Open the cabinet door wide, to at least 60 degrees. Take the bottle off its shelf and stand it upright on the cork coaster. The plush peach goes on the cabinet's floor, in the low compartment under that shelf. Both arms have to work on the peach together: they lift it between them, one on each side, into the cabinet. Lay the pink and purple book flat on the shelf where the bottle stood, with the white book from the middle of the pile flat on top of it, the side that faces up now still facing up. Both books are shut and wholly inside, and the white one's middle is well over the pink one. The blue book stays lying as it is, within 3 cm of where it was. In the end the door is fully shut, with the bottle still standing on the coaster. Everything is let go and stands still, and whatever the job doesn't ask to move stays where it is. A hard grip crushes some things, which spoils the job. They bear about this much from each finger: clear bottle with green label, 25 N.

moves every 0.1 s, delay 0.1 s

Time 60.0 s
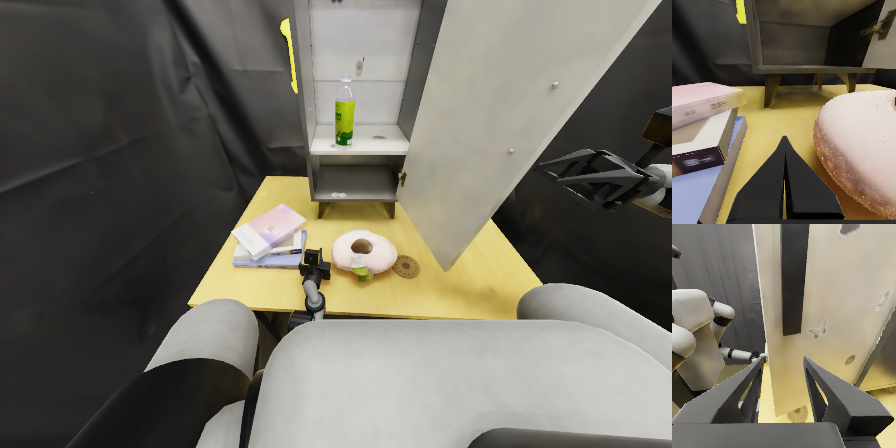C544 R596548325402500518518498598046e617576235 L489636355518500598598500482000e470611226

R498529495e497501482
R497526495499501501494e499497484
R496530496
R498536496
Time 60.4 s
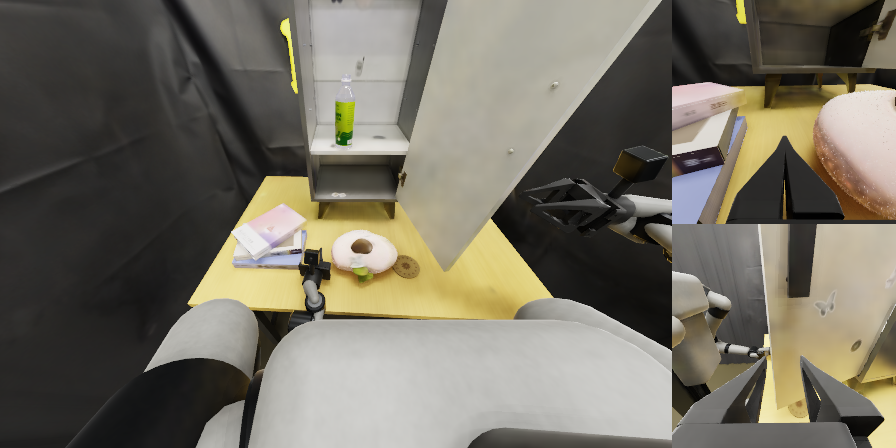C544 R596559323402500519519499598041e615579230 L489636355518500598598500482000e470611226

R498528496499501501500
R499526495500502501495
R499530495500502500495
R497537494
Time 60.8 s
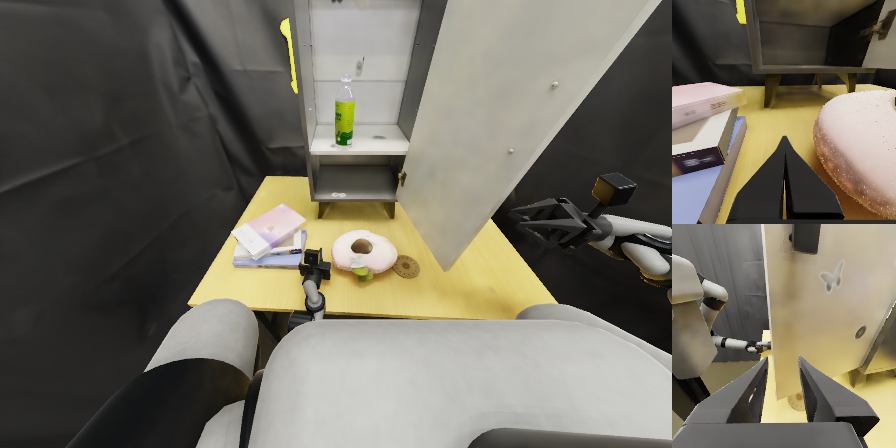C544 R596571322402500521521499598036e613581227 L489636355518500598598500482000e470611226

R499526495
R500525496500502501500
R499530495
R498537494
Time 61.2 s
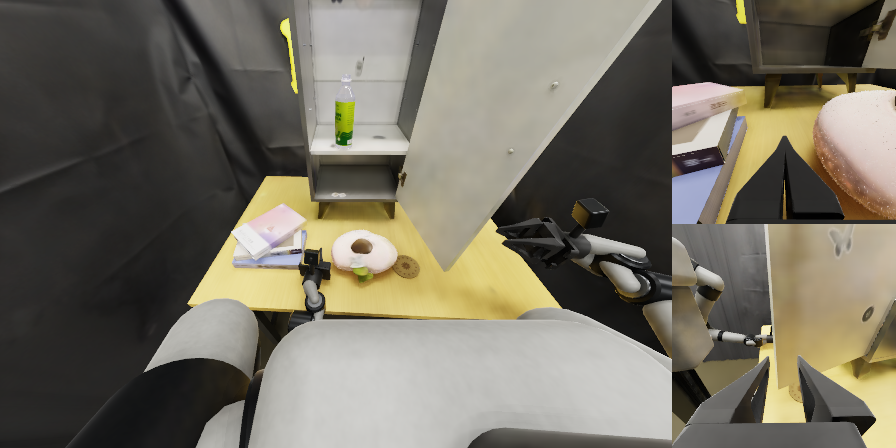C544 R596583321403501523523499597035e611583224 L489636355518500598598500482000e470611226

R500525496499502501500e499500495
R499524495500502501494e500499496
R499529496500502500494
R498537495499501501493
